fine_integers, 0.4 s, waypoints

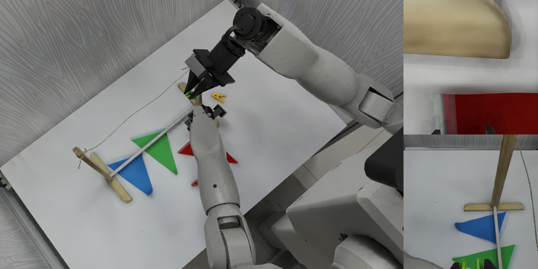R 482 90 534, -1 81 -59, 100 0 0, 15. L 490 56 20, 0 1 -100, -100 -5 0, 27. Camera 231 261 1376, 18 -15 -97, -63 -78 0
48229,9023,53352,-16537,-16572,-8365,1462,48968,5552,2048,-22737,21540,50,2664

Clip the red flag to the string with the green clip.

48221,9024,53364,-16529,-16579,-8375,1122,48829,5586,988,-22806,21518,91,2800
